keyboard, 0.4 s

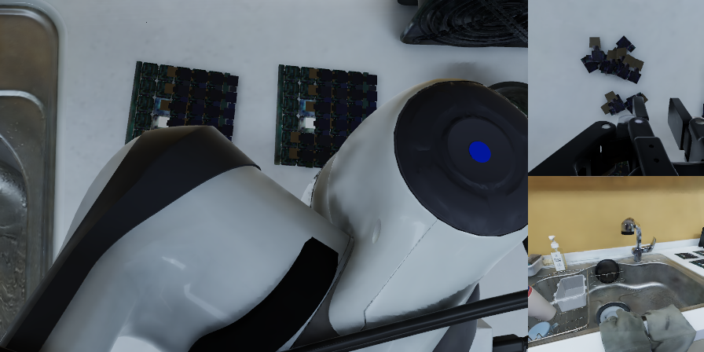R 120 616 75, 0 100 0, -100 0 -4, 22. Camera 699, 12 97 23, 99 -12 0

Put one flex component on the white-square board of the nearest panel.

> d22 f20 s7 x1
